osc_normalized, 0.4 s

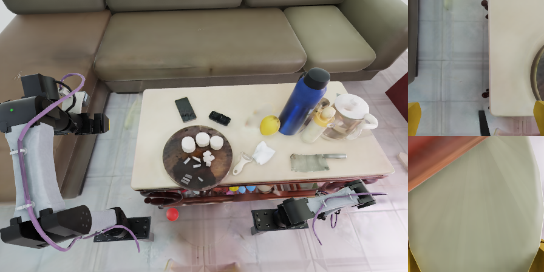R 95 -652 103, 26 -40 -88, -58 -79 18, 78. L 280 357 763, 48 -1 -88, 0 -100 1, 93. Camera -107 -3 1290, 53 -3 -85, -6 -100 0

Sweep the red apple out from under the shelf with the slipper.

[-0.043, -0.025, 0.011, 0.027, 0.025, 0.147, 0.16, 0.000, 0.000, 0.000, 0.000, 0.000, 0.000, -1.00]
